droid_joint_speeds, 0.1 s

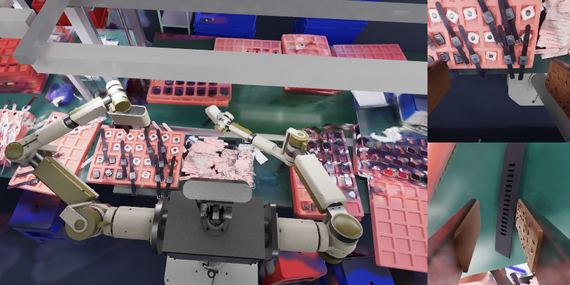R joints -22 103 -37 -122 -43 -80, 702 66 114, 47 33 -82, -49 -67 -56, 31. L joints -20 35 -112 -106 100 -56, 417 370 405, 3 0 -100, -3 -100 0, 84. Camera -128 2 1357, 47 2 -88, 7 -100 1

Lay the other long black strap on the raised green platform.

[0.00, 0.00, 0.00, 0.00, 0.00, 0.00, 0.65, 0.00, 0.00, 0.00, 0.00, 0.00, 0.00, 0.00]
